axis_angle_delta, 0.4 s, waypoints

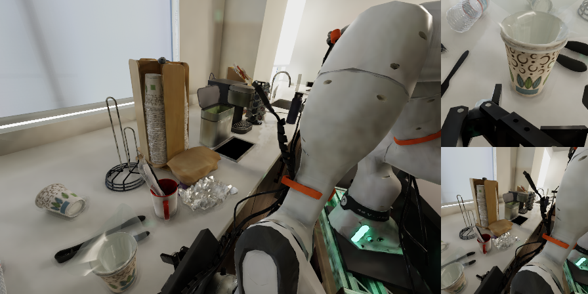R 544 400 92, 89 -14 -43, -16 -99 0, 88. Camera 381 555 528, 20 -86 -48, -96 -27 10

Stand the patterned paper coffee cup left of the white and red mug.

done
